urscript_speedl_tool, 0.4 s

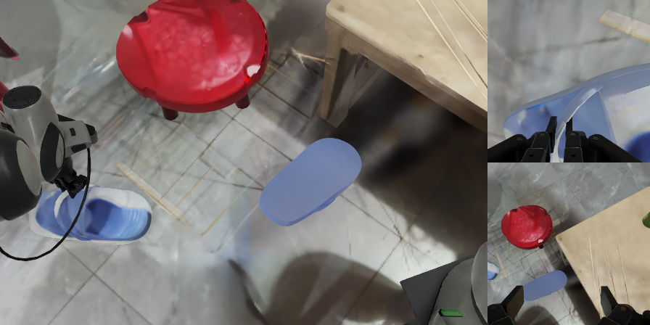R 229 443 439, -17 88 44, 95 2 32, 88. L -506 1188 410, -8 98 -19, 93 0 -36, 14. Camera 1255, -7 93 37, 100 8 0

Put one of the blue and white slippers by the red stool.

speedl(in_tool([0.000, 0.000, 0.000, 0.00, 0.00, 0.00]), a=5) # right
rq_move(0) # right
speedl(in_tool([-0.004, 0.004, -0.013, -0.01, 0.01, -0.12]), a=5) # left
rq_move(255) # left
